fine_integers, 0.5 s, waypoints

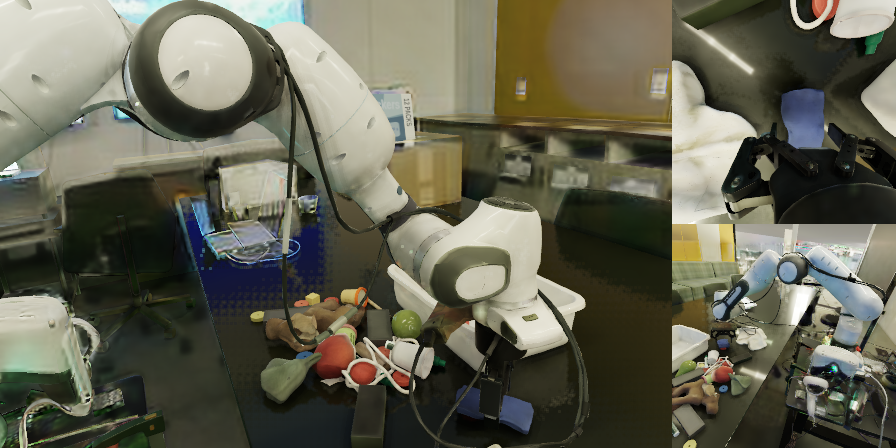R 710 23 20, 3 3 -100, 80 60 5, 87. Camera 268 -431 528, 36 89 -30, 92 -39 -7
70970,2289,1957,13947,27993,694,8716

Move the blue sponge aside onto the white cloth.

71549,2198,1217,13828,28020,786,8687
